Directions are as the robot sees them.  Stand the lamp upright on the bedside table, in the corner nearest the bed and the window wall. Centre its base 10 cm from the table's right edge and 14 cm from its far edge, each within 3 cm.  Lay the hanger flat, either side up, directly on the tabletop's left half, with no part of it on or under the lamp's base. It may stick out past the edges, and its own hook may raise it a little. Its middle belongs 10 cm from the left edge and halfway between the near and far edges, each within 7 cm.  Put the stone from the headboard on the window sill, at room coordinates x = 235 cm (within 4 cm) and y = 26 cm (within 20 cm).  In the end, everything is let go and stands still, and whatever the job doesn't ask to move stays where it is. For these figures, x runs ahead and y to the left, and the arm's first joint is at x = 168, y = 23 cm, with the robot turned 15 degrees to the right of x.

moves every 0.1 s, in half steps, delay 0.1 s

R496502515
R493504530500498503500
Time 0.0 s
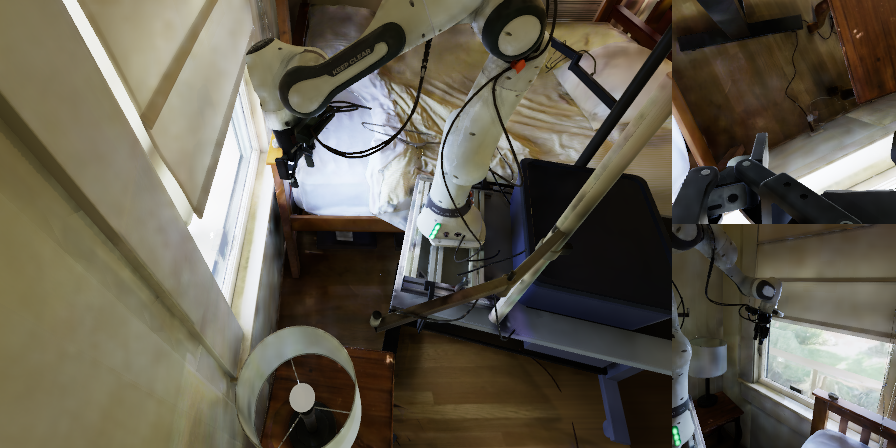C551 R478668422520597488457497410088e579565431

R485508564501496506500
R479512594504494508500
R472518631504490511500
R468524653505488514500
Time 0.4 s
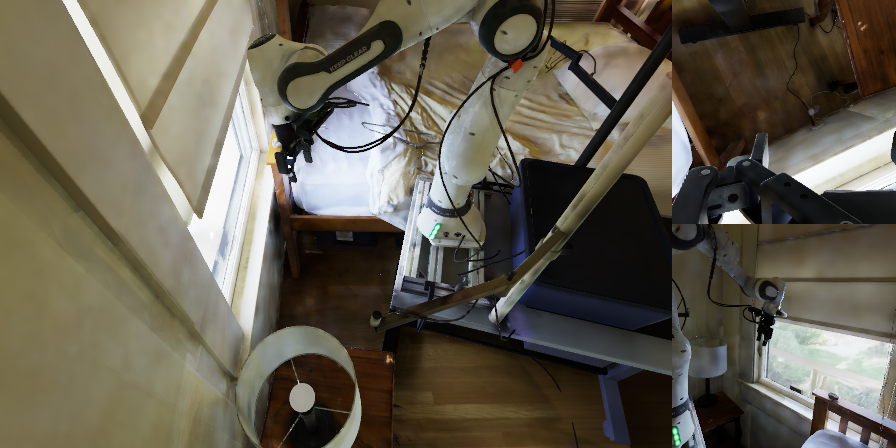C551 R476669430517598488459496409088e578566432

R464528665506486515500
R461530668506486515500
R461530666506486515500
R457530665506484515500
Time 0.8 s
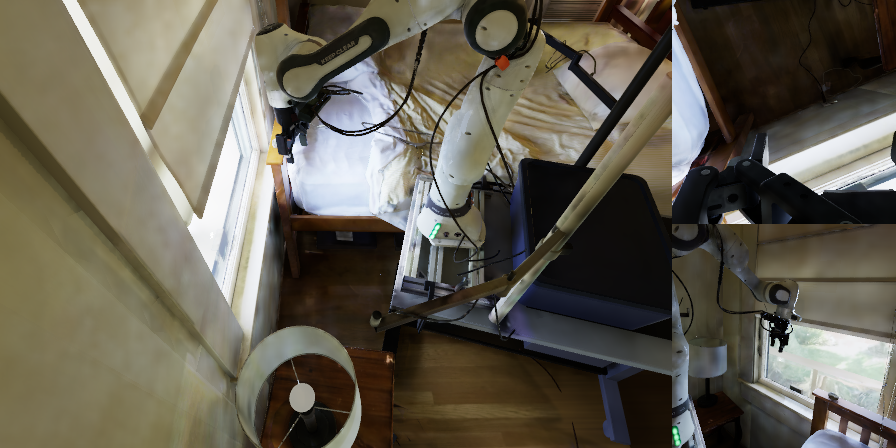C551 R471673454510599490463495407088e575566436

R457532665508484516500
R454534665508482516500
R454538665510482517500
R452540664508480519500
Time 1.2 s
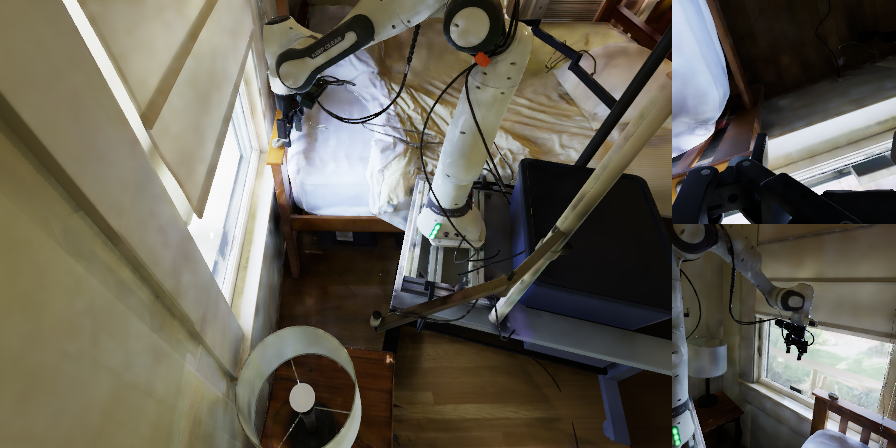C551 R465677478501600493470494405088e568568441

R451546663510480520500
R447550660509478522500
R447554645506478525500
R446556632505478526500
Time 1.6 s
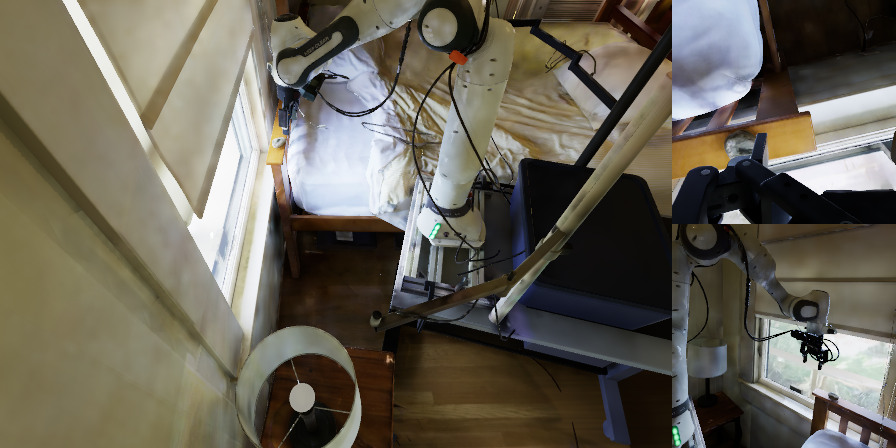C551 R460684502491600499480497402088e560571448

R450558610505478526500
R453558592506480525500
R460552563505482524500
R464544541504484521500
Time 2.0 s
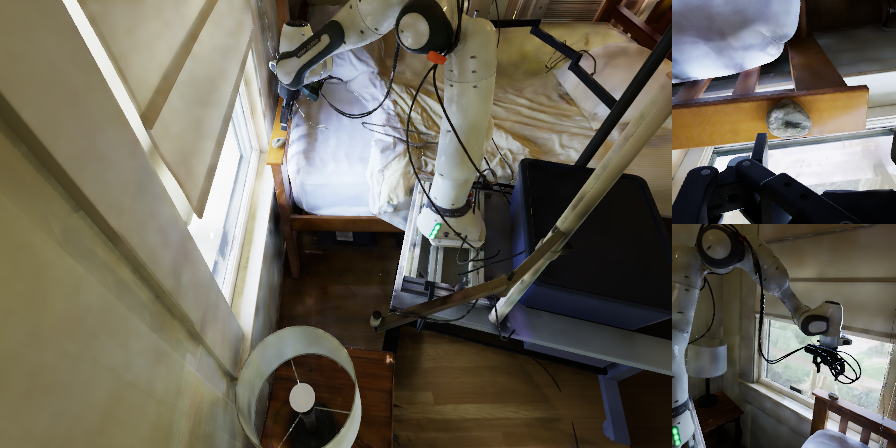C551 R454692518479598500490498401088e553576455

R472532521504486518500
R477520510504488515500
R485510504503492510500
R492502501501496506500
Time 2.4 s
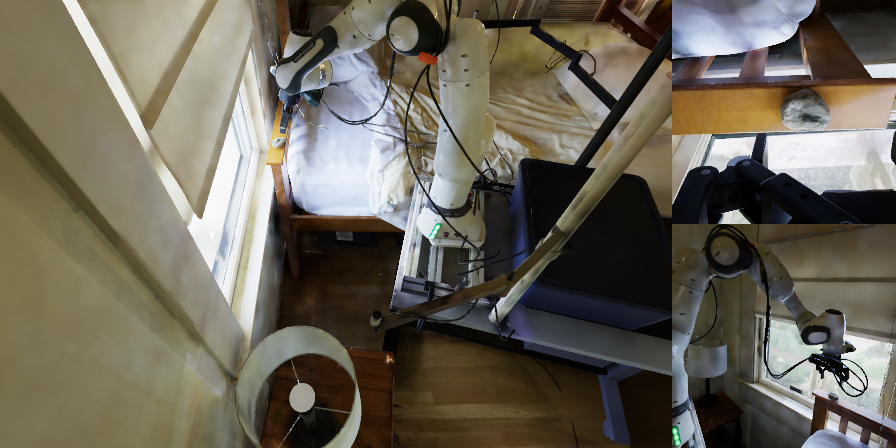C551 R451698522471596501496500400088e549578458

R496498499
R497498500
R497498500
hold
hold
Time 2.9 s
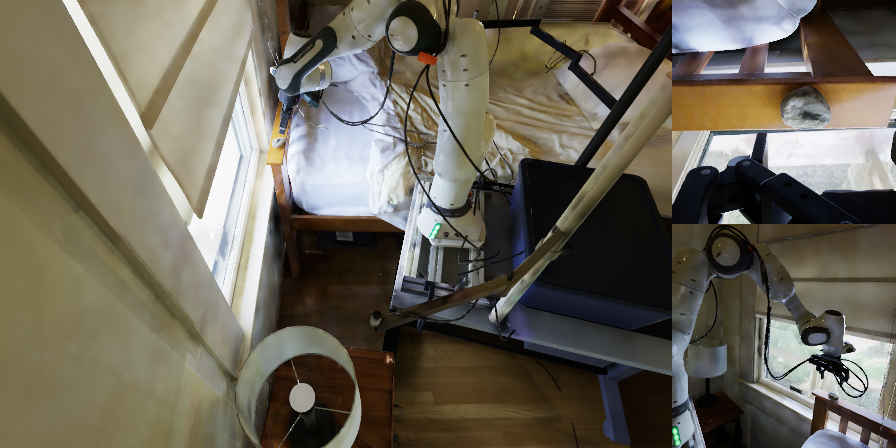C551 R450698522470596501497500400088e549579458

hold
hold
hold
hold
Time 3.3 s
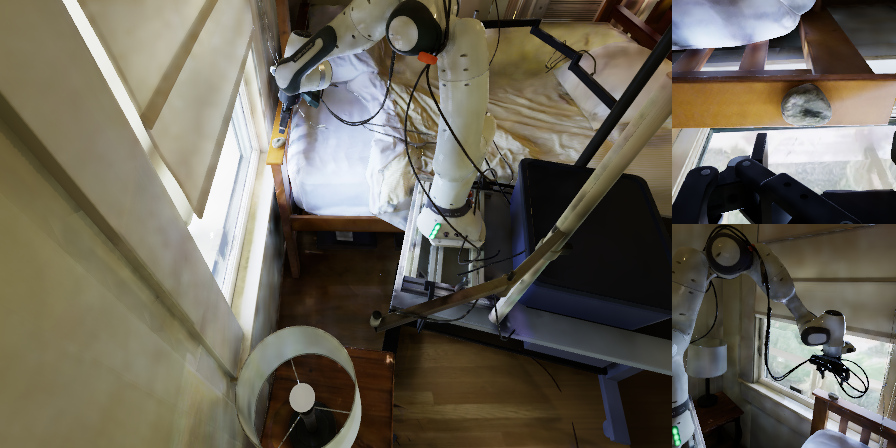C551 R450698522469595501497500400088e549579459

hold
R496516505
R493534510
R484560515
R474580518
R470582517500500500494
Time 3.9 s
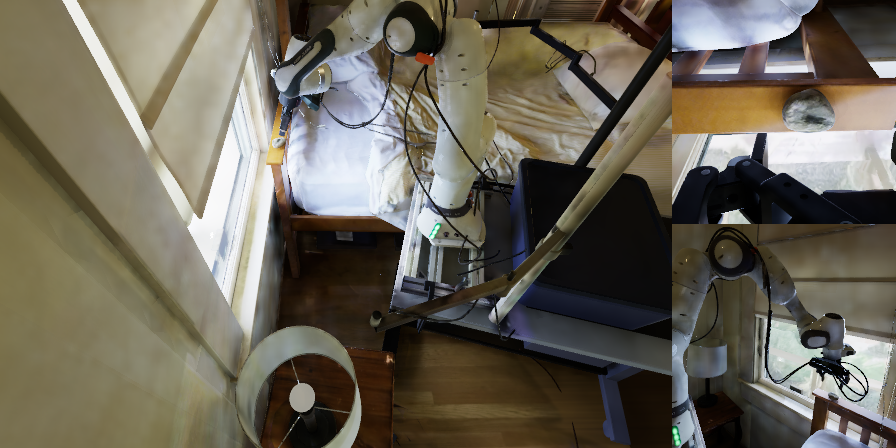C551 R449702523469595501497500400088e547580460

R465576516500500500494
R469558514500500500493
R473542512
R477524510
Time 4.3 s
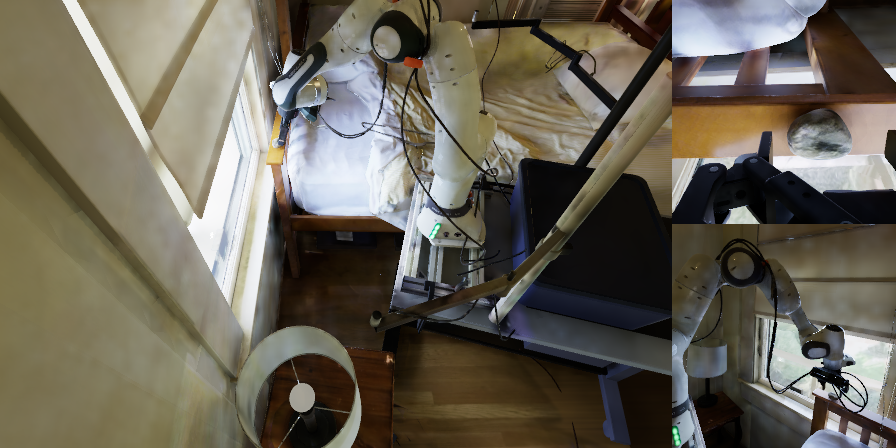C551 R447713524470595501497500400080e541586464

R483514510
R487506508499498502460
R488502506499498502460
R491502506500500500460
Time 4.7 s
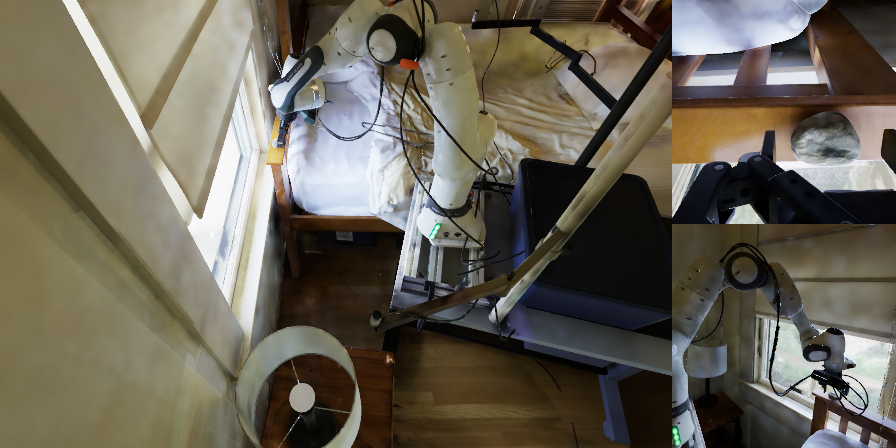C551 R445716525469595501497500400072e540588465

R492502504500500500460
R492502504500500500460
R493502502500500500460
R494502501500500500460
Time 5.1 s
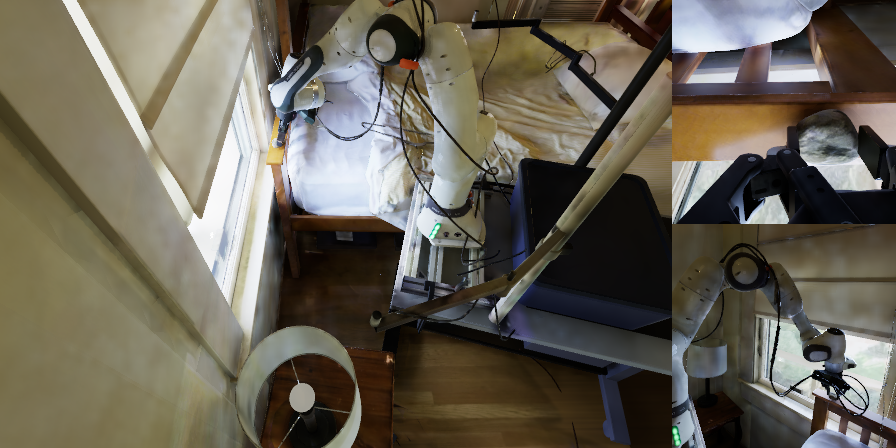C551 R445716525469595501497500400047e540588466

R497502500500500500460
R498502499500500500460
hold
hold
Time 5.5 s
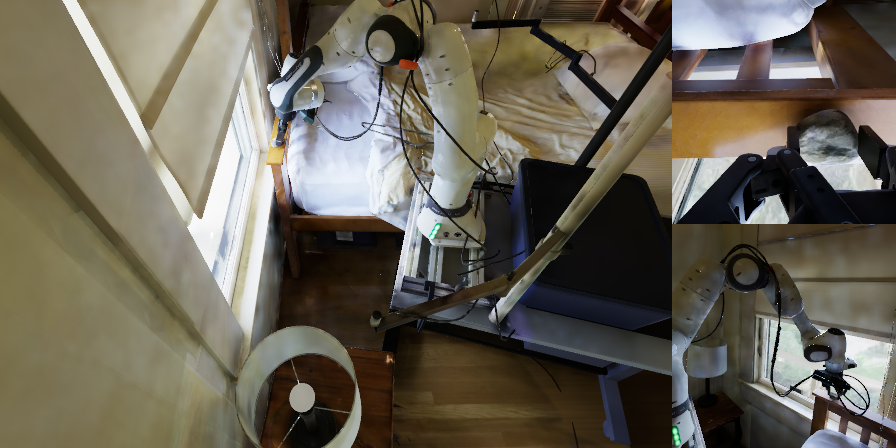C551 R444716525469595501497500400047e539589466

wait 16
R504486495
R505472494
R506446469
R506420445
R507412400
R509410364
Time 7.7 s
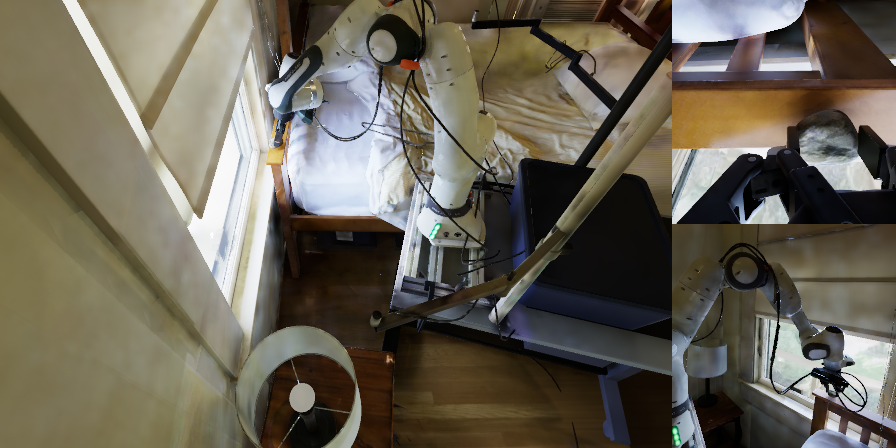C551 R442713521468595500498500400047e540587463

R512432337
R514452328
R512478334
R510494340504502498490
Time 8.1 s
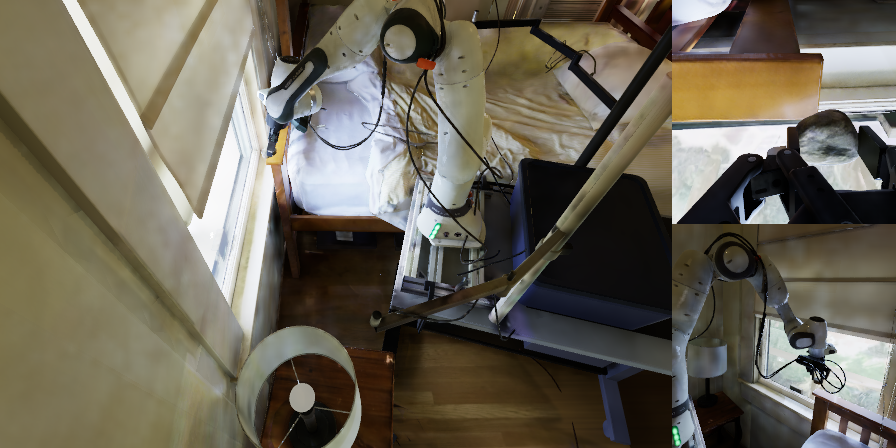C551 R439707496469595498499498400047e543580453

R504510348
R497520353504504501490
R487532360506504502490
R479546364506504502490
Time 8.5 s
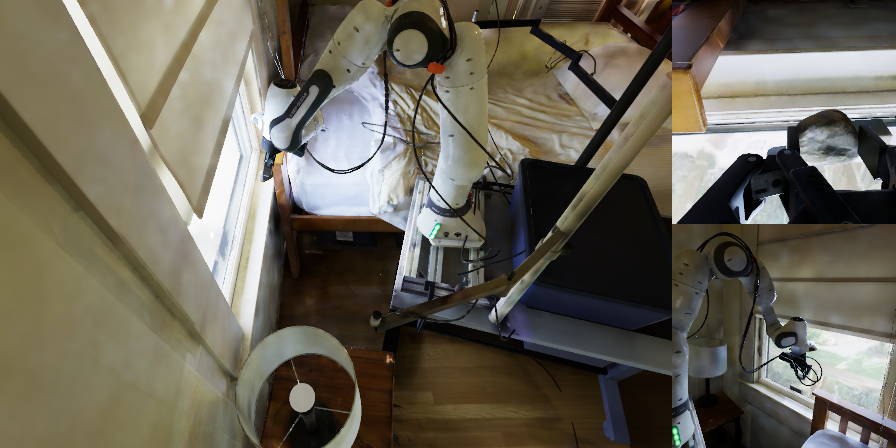C551 R438712470470595498499498400047e542579445

R470566377
R461584388
R452602407
R442614421
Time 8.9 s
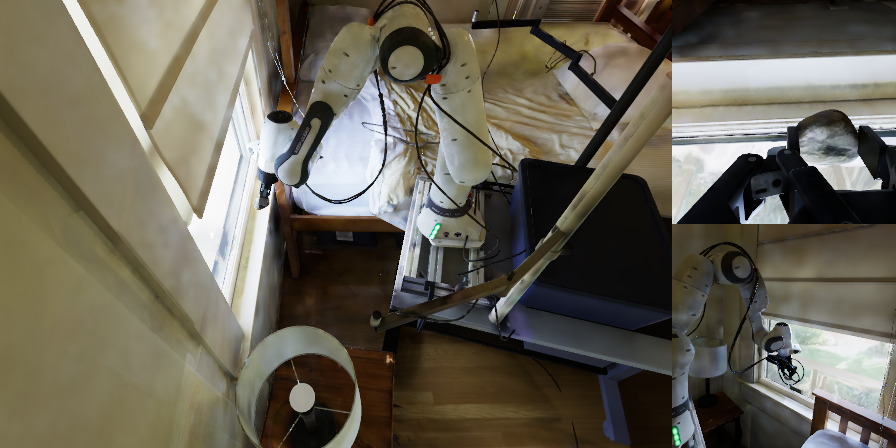C551 R436723448471596499498498400047e534584438

R429628442
R420638457
R418638476
R417634490
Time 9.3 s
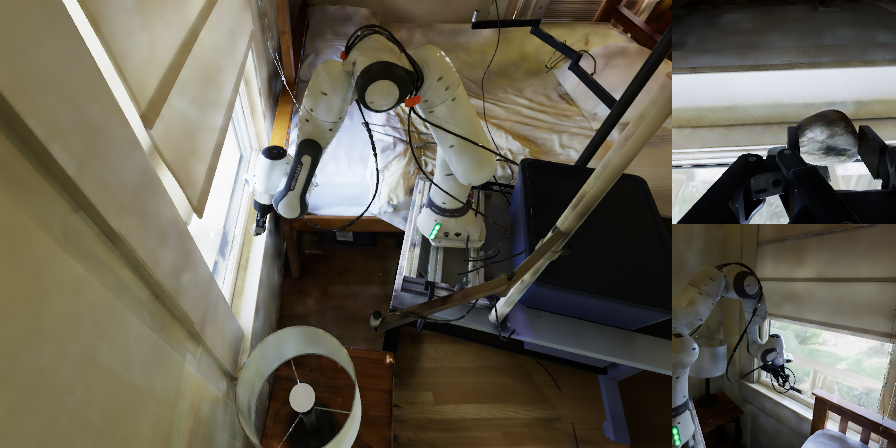C551 R431743435471596499498499400047e521597432

R423616502
R428600506
R438576509
R446556509
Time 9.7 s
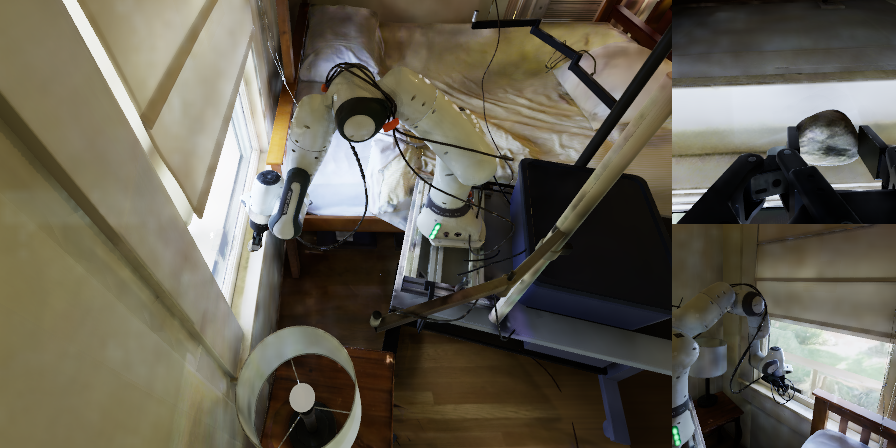C551 R425763433472596500497499400047e511614430

R454534508
R460520510
R466506509
R471500508
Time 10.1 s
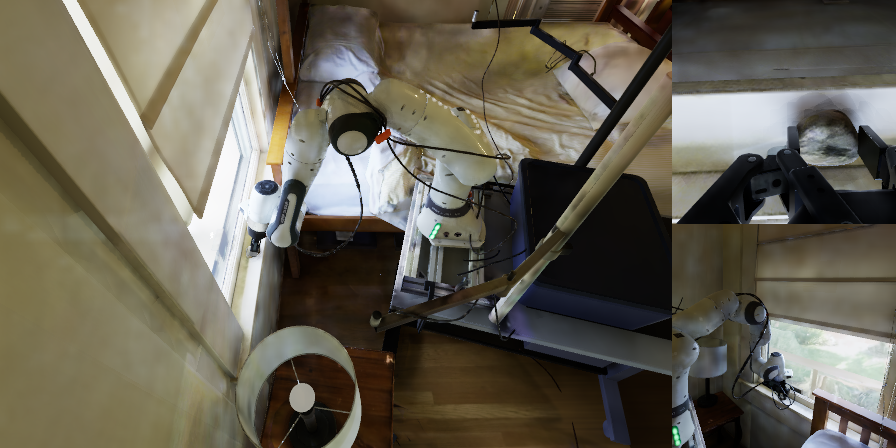C551 R422771433471596500497500400047e508623430

R500500500500500500490
hold
hold
hold
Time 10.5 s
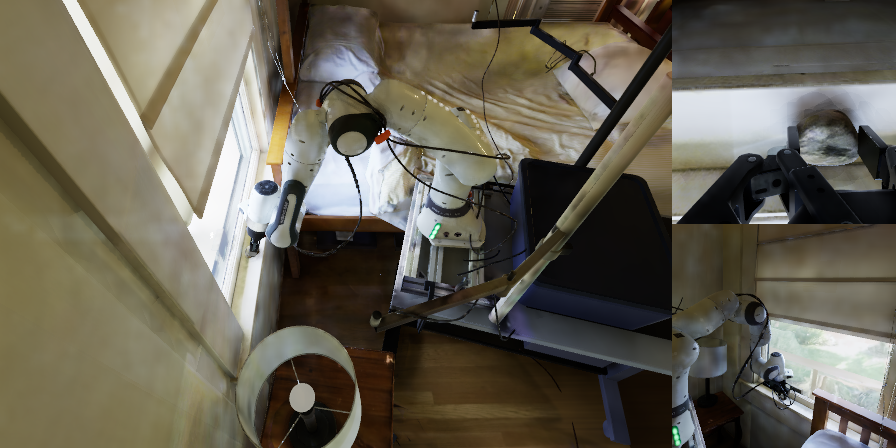C551 R421771433470595500497500400047e508623430

R503498500500500500530
R503498500500500500530
R507490500500500500535
R507480500500500500529
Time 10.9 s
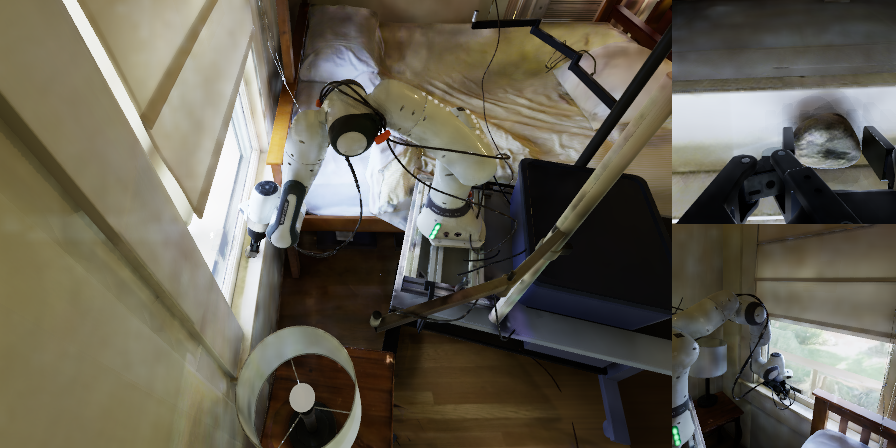C551 R422772433471596500497500400058e508623430

R513452500503502502525
R521430498505504504517
R541404486507512508508
R559386474510520510500
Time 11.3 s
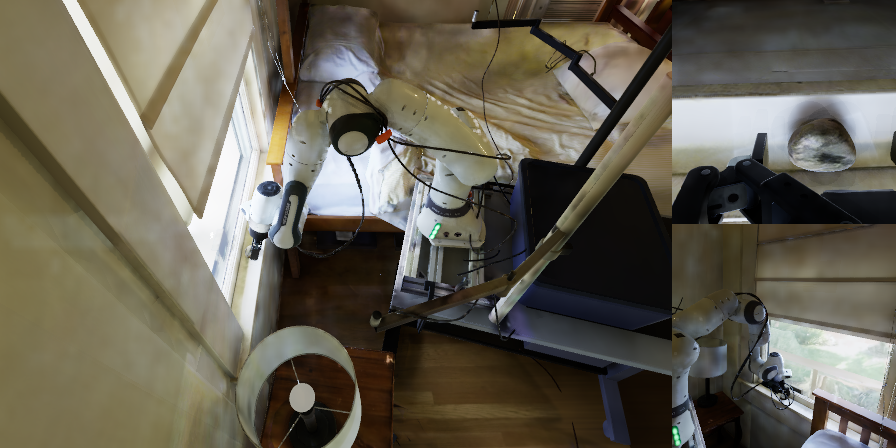C551 R424770433470595501497501400087e509621428

R577382458510530510500
R588386443509536512500
R592394434506540509500
R593404432503542510500
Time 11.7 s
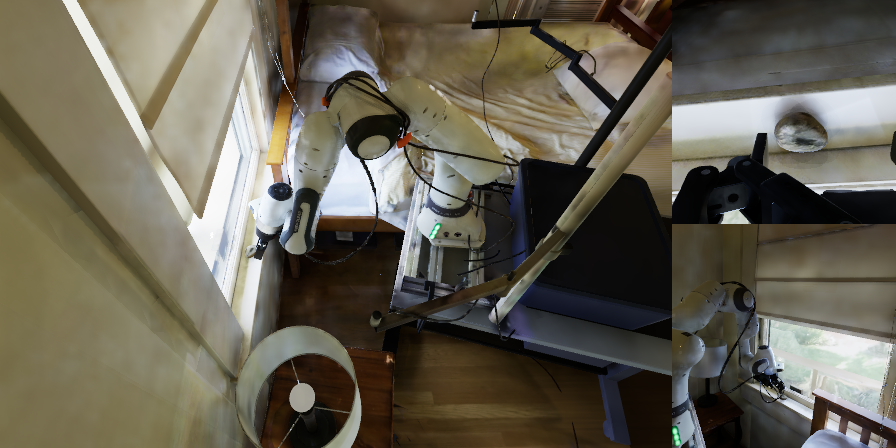C551 R432758426465593511484505401087e516610413

R593410430498546506500
R591414428493548502500
R599420414482554494500
R604420401474558488500
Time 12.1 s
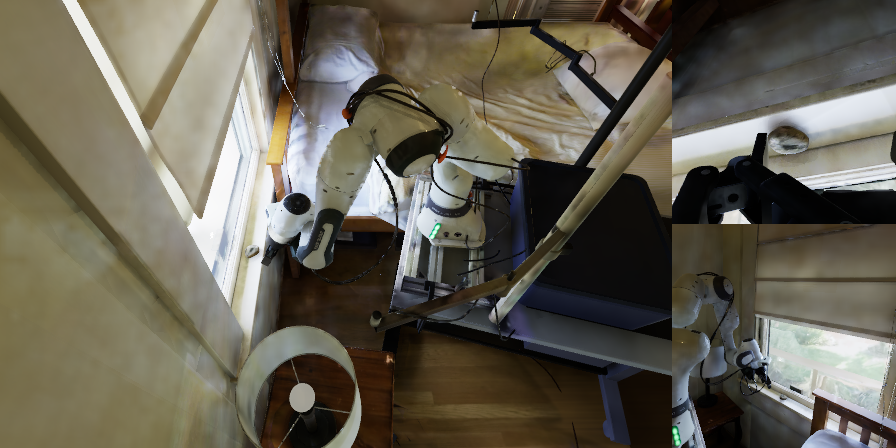C551 R445748415465592519463505407087e531602393

R604428391463560480500
R601432386456560475500
R594442385451558468500
R586448389446556465500
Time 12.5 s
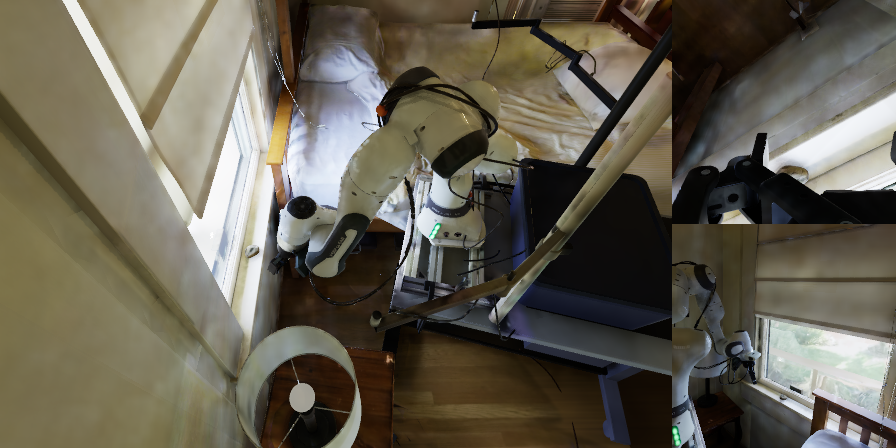C551 R459741399477596514438497421087e546594385

R574456391445552464500
R567464388443550462500
R558476383440546463500
R546484379439544462500
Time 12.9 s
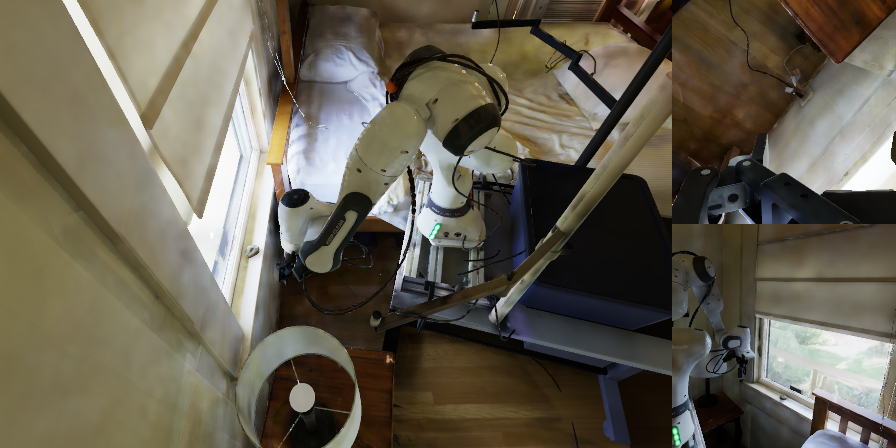C551 R471738384495600494419493441087e549587391

R530498377438542463500
R520510377435540466500
R508528376433536470500
R501548378433534472500
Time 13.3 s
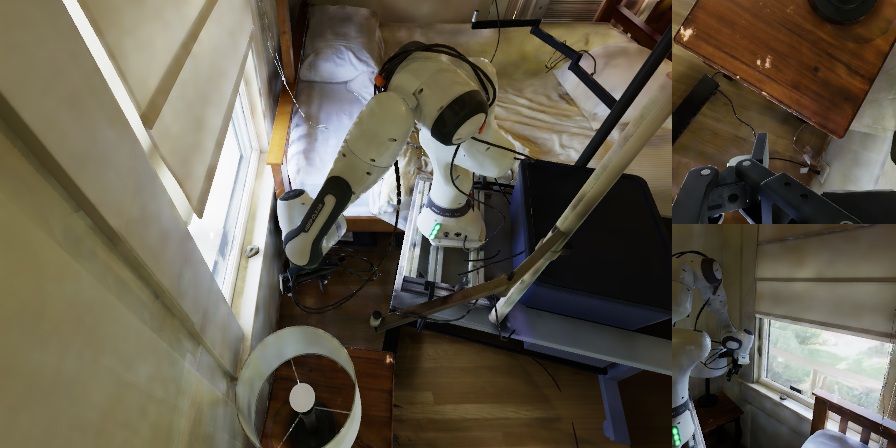C551 R479740367509593464407495464087e543588396

R491572378434532475500
R484590375431530478500
R476608372429528482500
R470620373426528485500
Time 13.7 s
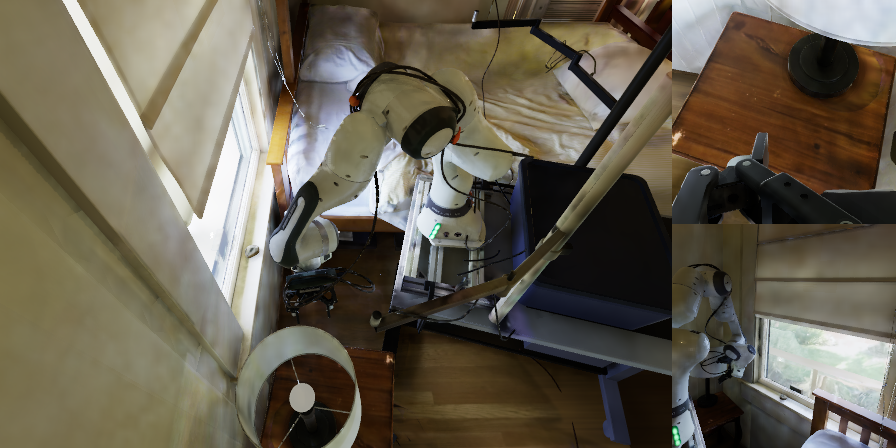C551 R483751350511575435402499482087e531599397

R464620381430524490500
R461616388434522495500
R459598402443518500500
R459580412452514501500
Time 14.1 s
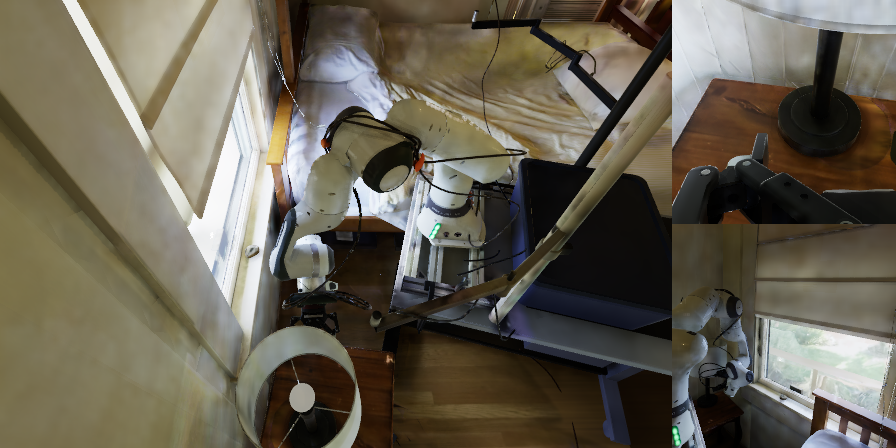C551 R484769334507550414400502494087e517623397

R459556424460510503500
R461536436468508503500
R462518451476506505500
R463504462482504504500
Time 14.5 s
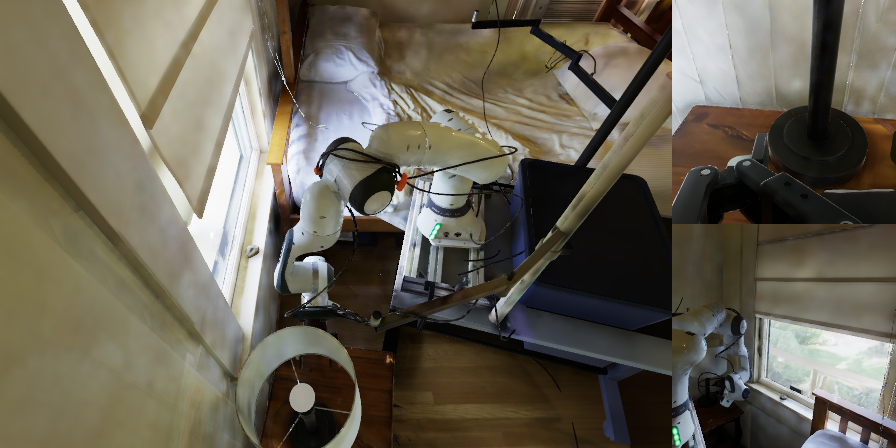C551 R483780325503535406400502498087e512642399

R466494475485502504500
R469486484488502503500
R472482491490502503500
R476480495492502501500
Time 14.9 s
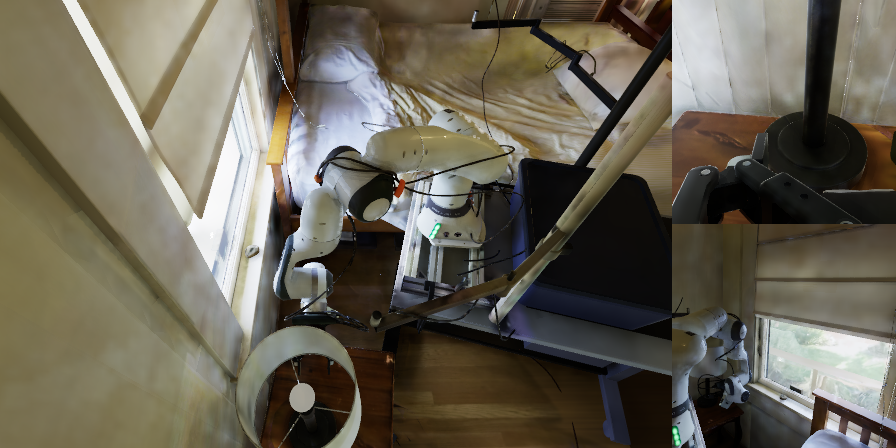C551 R482783321502532405400501498087e512647399

R478480496492502501500
R479480494492502501500
R482482497493502502500
R488488499
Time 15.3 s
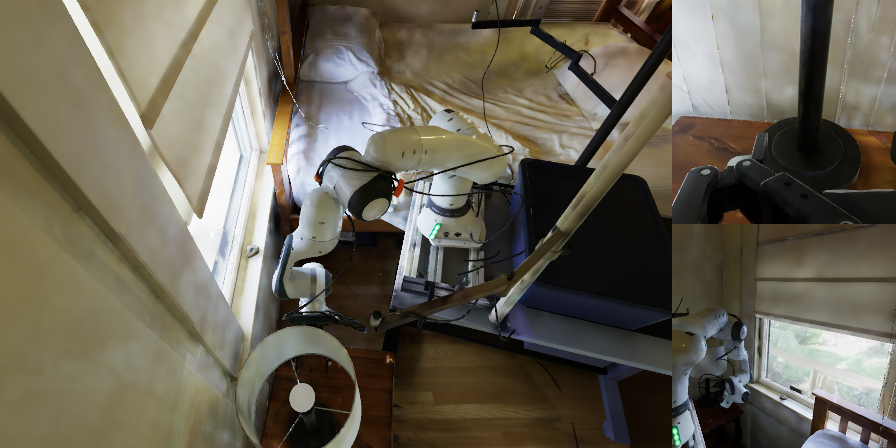C551 R480781321501530405400501499087e511648399

R497494500
hold
R506500499
R506502499
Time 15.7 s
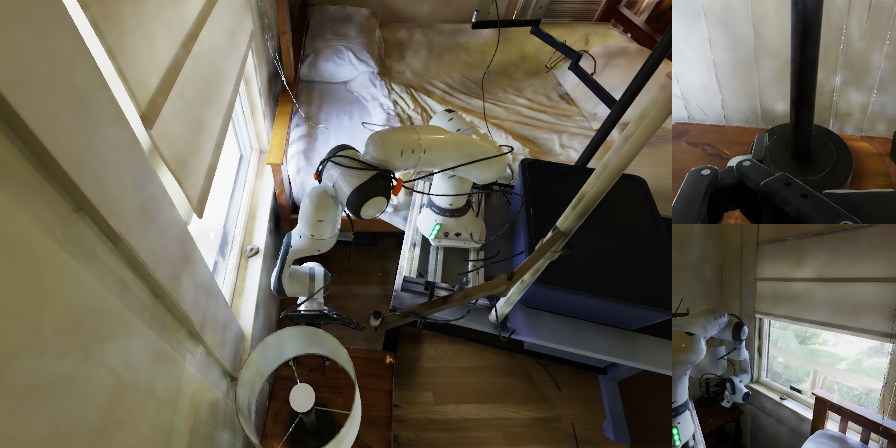C551 R478780321500528404400500500087e511648400

R504502501
R504502501
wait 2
R504508481
R508518463498498499500
R509530434
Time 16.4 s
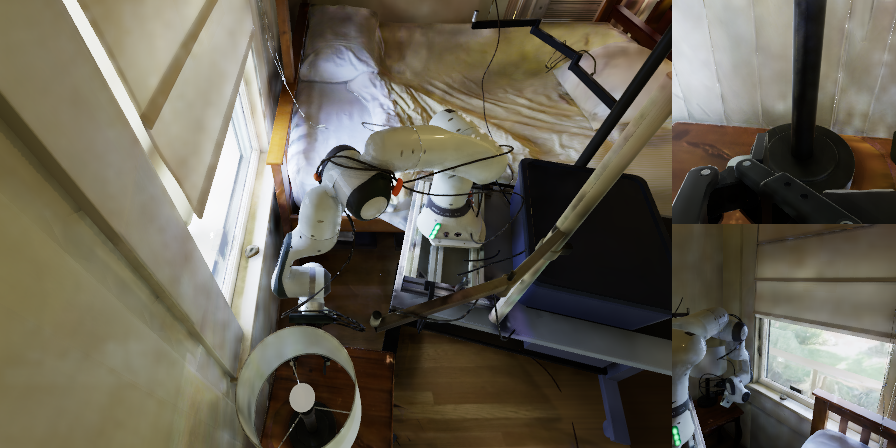C551 R479780320500528404400500500087e511649400

R509544412498498499500
R506552395498500499500
R502556387
R496552395501504498484
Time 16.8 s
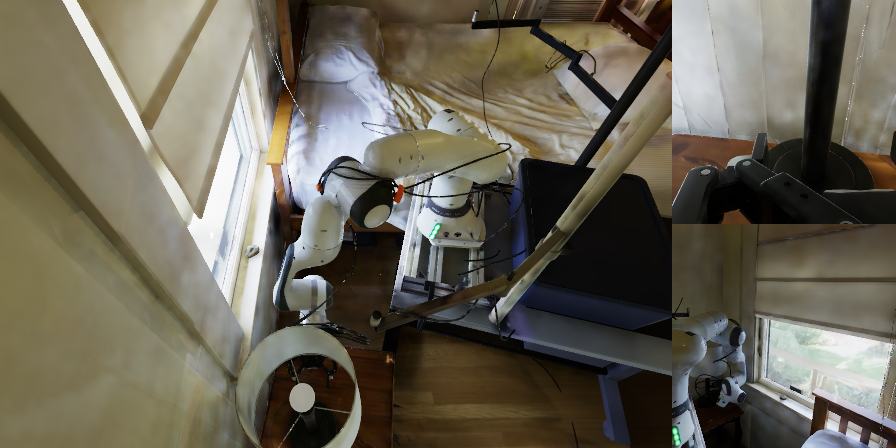C551 R482783308502524403400499498087e513655397

R490548407501504498484
R484538428501506496480
R481532446501506496489
R480526463504508495492
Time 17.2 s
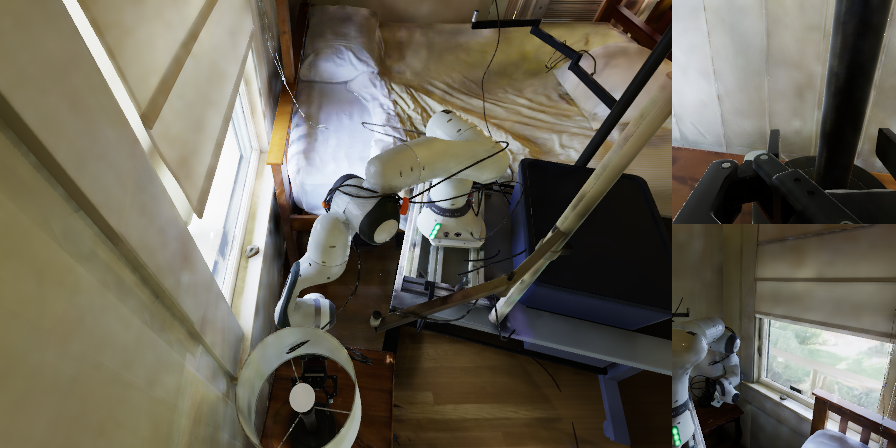C551 R483787295503523403400498496069e517664392

R484522475504508495500
R485518484504506495460
R488514489504506495460
R490512490504506495460e516506479
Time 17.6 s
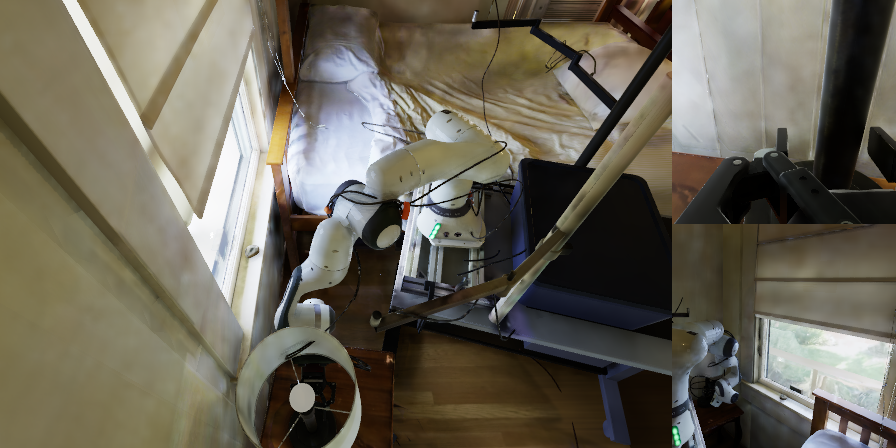C551 R482789293503522403400498497056e518667391

R492510491504506495460e514502478
R494510491505504496460
R504508491505500496466
R506500492505500496468
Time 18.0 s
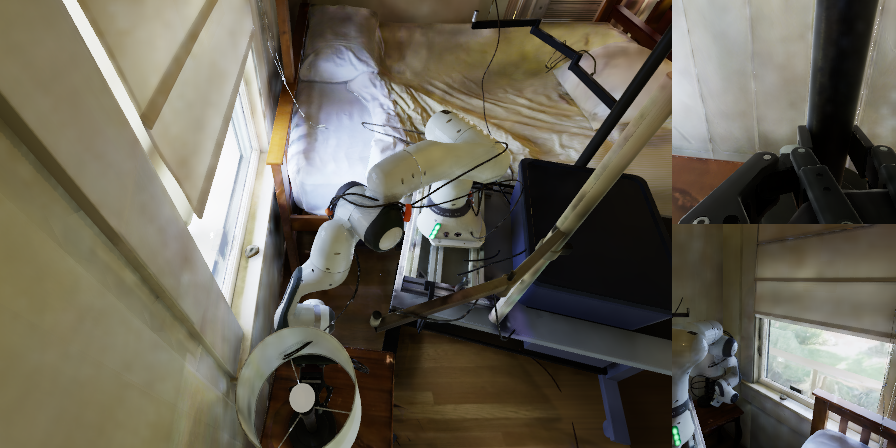C551 R480789292500522403400499499032e519668390

R506490495505500496468
R506476495504500498468
R506462495
R506452495
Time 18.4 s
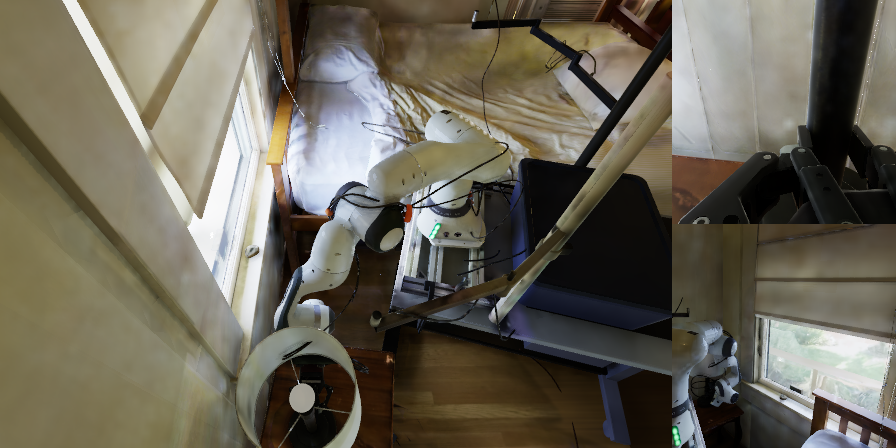C551 R480789292501523403400499499032e519668390

R506442495
R506440495
R505436494
R500438493
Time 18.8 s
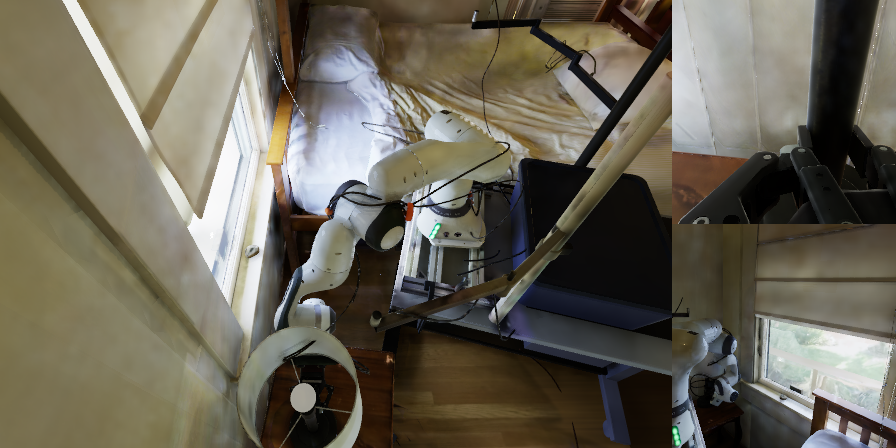C551 R481789293500526403400500499032e519665389

R499436492
R497436490493500500490
R496436489493500500490
R494436488493500500490
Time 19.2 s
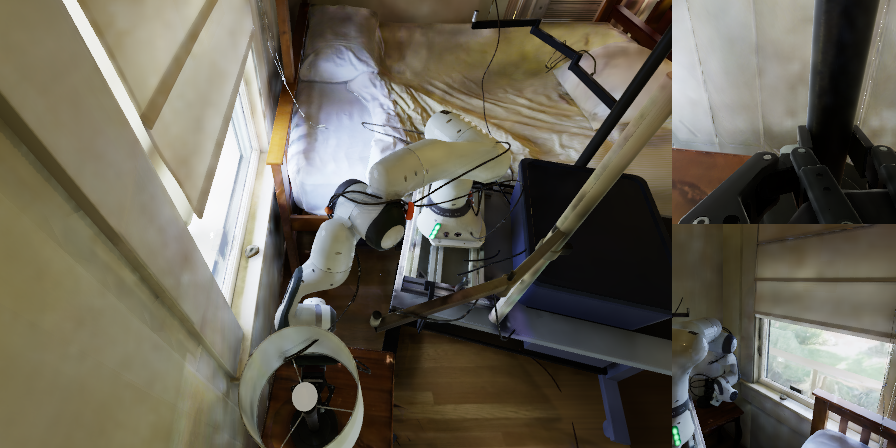C551 R482789293501527404400500499032e519664389

R494436488493500500490
R492438487493500500490
R490440487493500500490
R493450490493500500490
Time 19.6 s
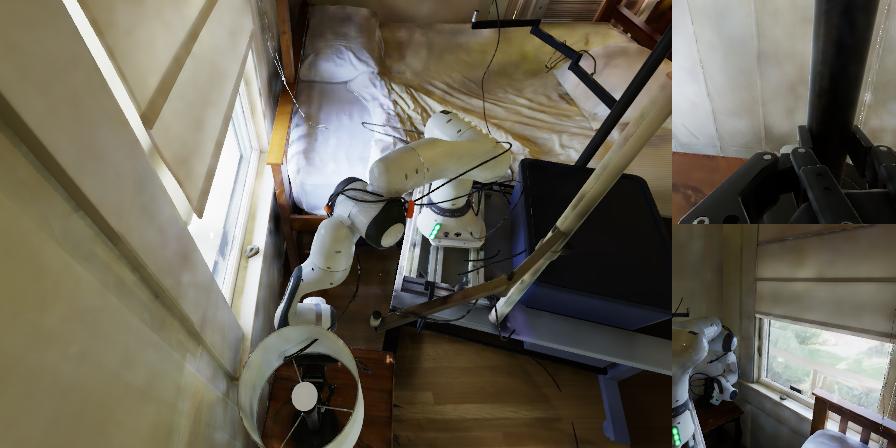C551 R482787293501527404400500499032e519662389

R496466495493500500490
R500486500
hold
R499510504
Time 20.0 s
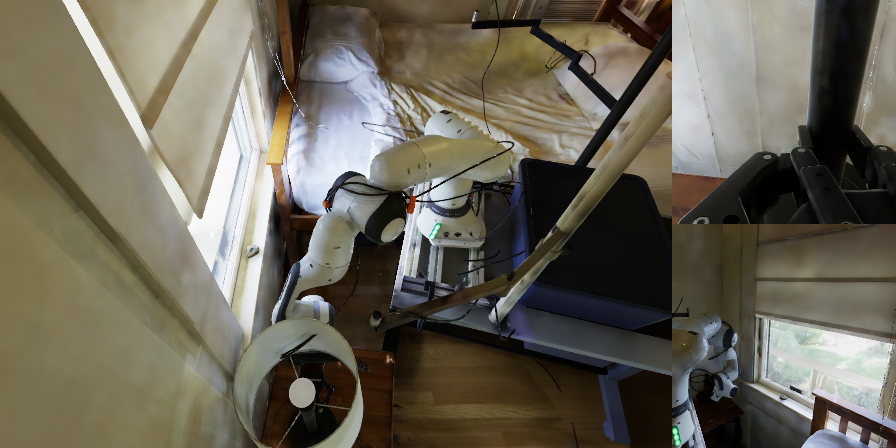C551 R481780291501524403400500499032e518657388

R497510500
R494506498
R494504495
R494504495
